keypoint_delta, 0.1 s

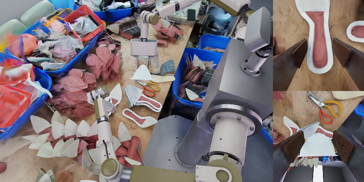R 40 858 794, -2 94 -34, 100 0 -3, 57. L -175 1026 600, 14 93 35, 91 2 -42, 52. Camera 1073, 0 81 58, 100 0 0

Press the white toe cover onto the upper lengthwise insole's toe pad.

R500500500525500499474500501 L500502499476499511524500489
